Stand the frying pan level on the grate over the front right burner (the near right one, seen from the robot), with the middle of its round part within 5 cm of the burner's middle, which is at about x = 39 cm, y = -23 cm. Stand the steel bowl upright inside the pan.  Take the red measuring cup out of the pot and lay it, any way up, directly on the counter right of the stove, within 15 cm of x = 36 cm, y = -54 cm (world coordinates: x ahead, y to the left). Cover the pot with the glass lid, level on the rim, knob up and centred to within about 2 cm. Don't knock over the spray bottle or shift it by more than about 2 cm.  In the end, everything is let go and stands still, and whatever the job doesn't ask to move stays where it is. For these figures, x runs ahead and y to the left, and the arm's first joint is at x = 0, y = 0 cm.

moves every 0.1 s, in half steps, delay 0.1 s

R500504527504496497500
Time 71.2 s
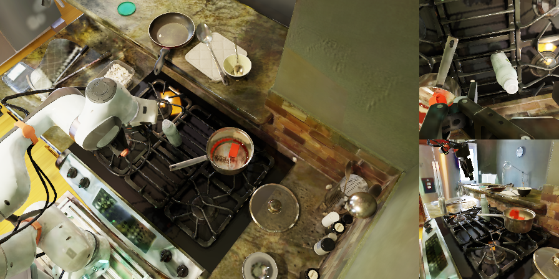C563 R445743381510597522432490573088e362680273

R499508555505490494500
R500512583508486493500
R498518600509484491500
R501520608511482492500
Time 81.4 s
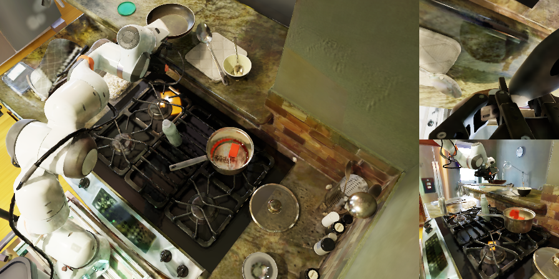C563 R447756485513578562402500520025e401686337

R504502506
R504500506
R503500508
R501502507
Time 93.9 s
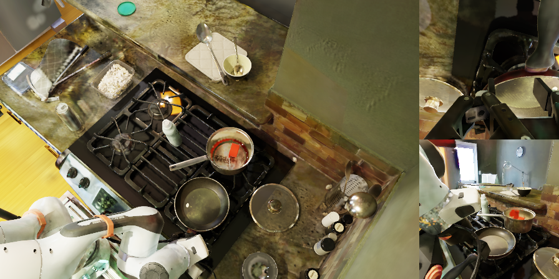C563 R490792303526589538410509542050e369679271

R591522459457514510500
R593524458458514508500
R596520457460514509500
R592516457462514505500
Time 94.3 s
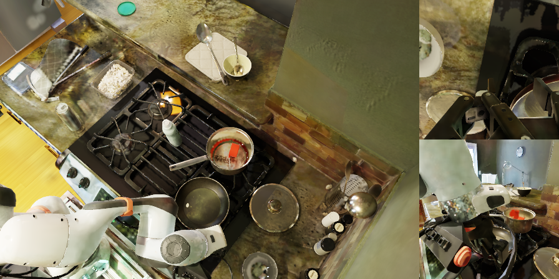C563 R501792299525595518413514547050e382675283

R587514461466512505500
R574514466470510505500
R563512469475510505500
R552510473479508505500
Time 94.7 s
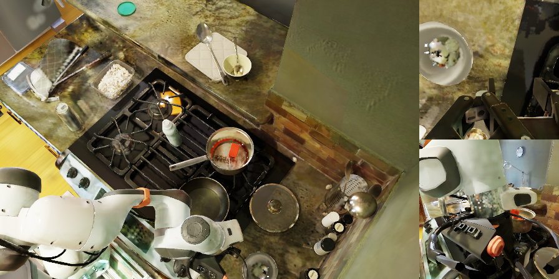C563 R512793296525597502415521549050e393674291

R541508476481506506500
R533506479484506505495
R529504479486504506495
R526504480488504505500
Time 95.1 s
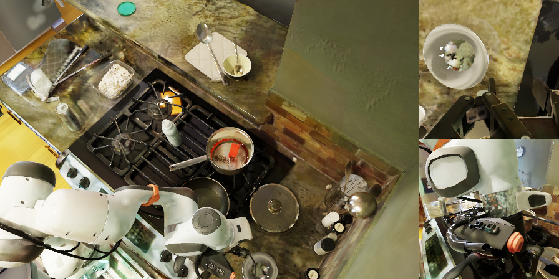C563 R518794294524597494417524550047e399675295

R525502481488504505500
R525504481488504505500
R519504485488504505500
R514504487491502504500
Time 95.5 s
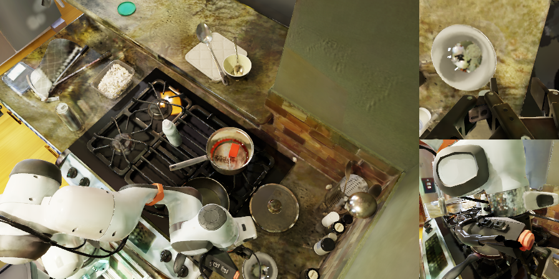C563 R521794293524597490418526551045e402676297

R508504488493502505500
R504502488495500504500
R504502488495500504500
R504502488495500504500
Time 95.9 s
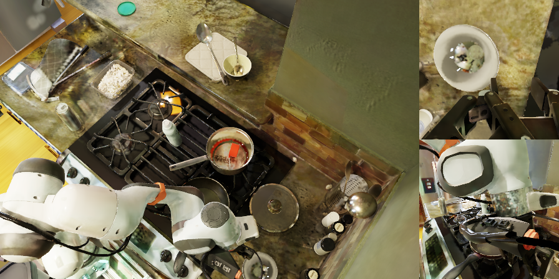C563 R522794293523597488418526551045e403676297

R503502490
R504502493
R502502496
hold
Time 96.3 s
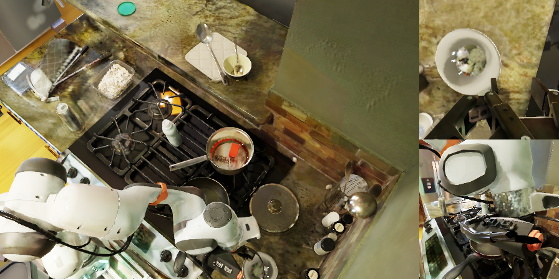C563 R522794291522597487417525550045e404676298

hold
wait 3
R507522495
R514544489
R523572485
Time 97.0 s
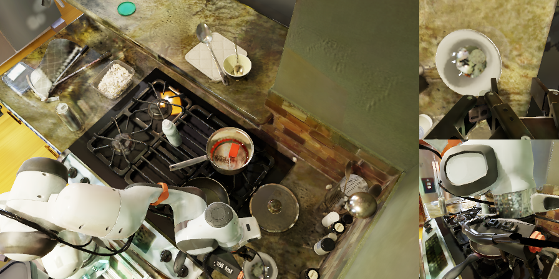C563 R522795291521597486417525550045e405677298

R533592483
R531578487
R530570489
R530560493
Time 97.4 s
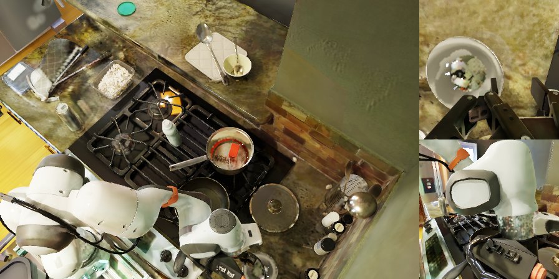C563 R524806288520597485418524551045e413679302

R529546497503498495500
R525538495503498495500
R522526496503498495500
R520518497503496495500
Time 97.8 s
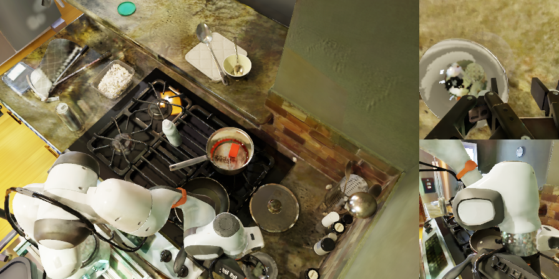C563 R526813287519597485418524551045e419682304

R516512499503496495500
R513508500503496495500
R513504500503498495500
R512502499505498494500
